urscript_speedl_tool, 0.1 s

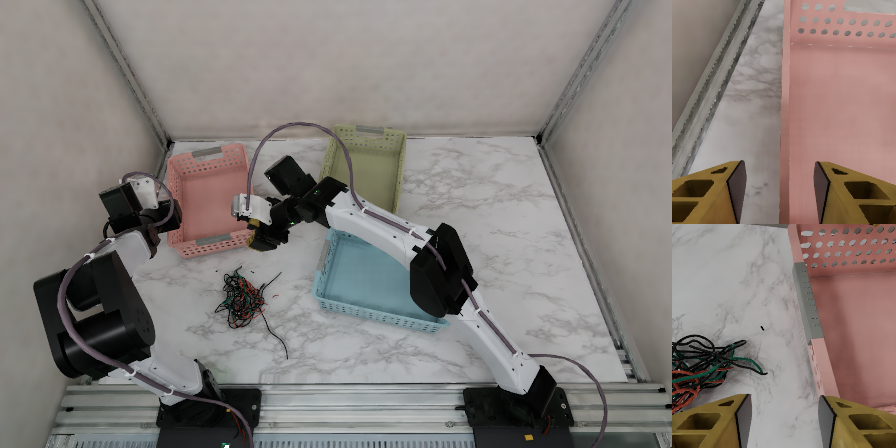R -203 714 431, -78 63 -4, -10 -6 99, 36. L -429 732 514, -16 62 77, 97 -5 24, 35. Camera 834, -1 84 54, 100 2 0

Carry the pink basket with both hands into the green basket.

speedl(in_tool([0.000, 0.000, 0.000, 0.00, 0.00, 0.00]), a=5) # right
rq_move(156) # right
speedl(in_tool([-0.019, -0.002, 0.021, 0.00, 0.00, 0.00]), a=5) # left
rq_move(158) # left
